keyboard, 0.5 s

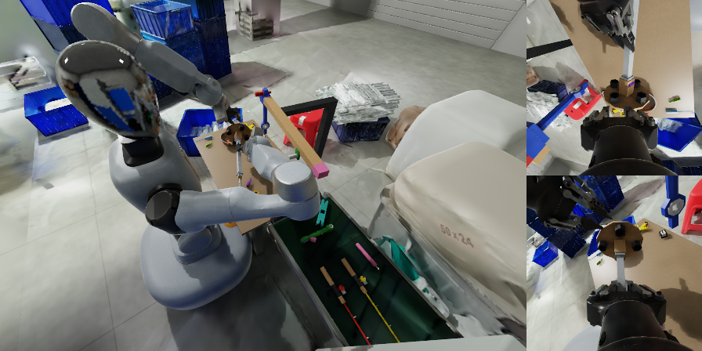R -127 728 797, -39 64 67, 89 44 10, 18. L -137 637 908, 23 83 51, -94 32 -9, 32. Camera 1304, 0 76 65, 100 0 0

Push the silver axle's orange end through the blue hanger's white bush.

R> x18 L> a6 r4 w9 x1
